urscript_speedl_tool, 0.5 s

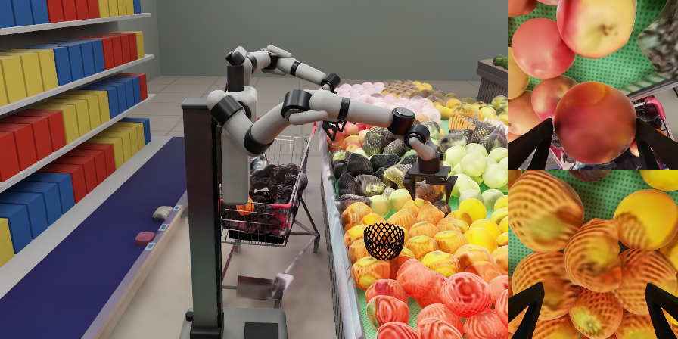R 502 544 1250, 18 98 7, 83 -12 -55, 89. L 358 571 2006, 16 97 18, -58 24 -78, 70. Base. Camera 628, 0 34 94, 100 0 0

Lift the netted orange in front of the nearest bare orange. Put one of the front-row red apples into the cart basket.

speedl(in_tool([-0.005, 0.003, 0.033, 0.00, 0.00, 0.00]), a=5) # right
rq_move(43) # right
speedl(in_tool([-0.072, 0.016, 0.004, -0.05, -0.02, 0.02]), a=5) # left
rq_move(86) # left
set_base([0.000, 0.000, 0.000])
